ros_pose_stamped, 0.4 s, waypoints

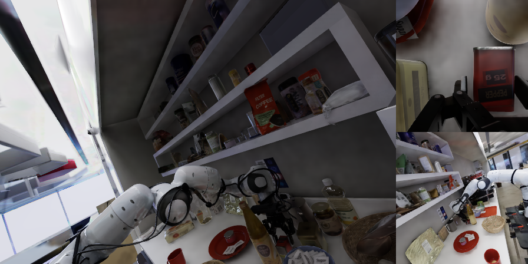R 686 -121 29, -32 -10 -94, -18 98 -5, 60. Camera 141 -663 557, 58 81 10, 76 -49 -43
pose: {position: {x: 0.6855, y: -0.1206, z: 0.0291}, orientation: {x: 0.084, y: -0.982, z: 0.037, w: 0.166}}
gripper: {position: 0.0603}

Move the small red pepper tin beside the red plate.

pose: {position: {x: 0.6854, y: -0.1212, z: 0.0291}, orientation: {x: 0.084, y: -0.982, z: 0.037, w: 0.166}}
gripper: {position: 0.0061}
